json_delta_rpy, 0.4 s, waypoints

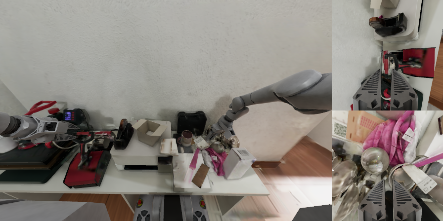R 451 -309 66, 16 27 -95, -33 92 20, 27. L 268 527 313, 64 5 -77, -77 -5 -64, 36. Base. Camera -115 25 703, 84 2 -54, 1 -100 -1

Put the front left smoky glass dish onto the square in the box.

{"right": {"position": {"x": -2.0, "y": 0.2, "z": -0.7}, "rotation": {"roll": 0.0, "pitch": 0.3, "yaw": 0.0}}, "left": {"position": {"x": -0.2, "y": -0.2, "z": 0.0}, "grip": 0.31}}
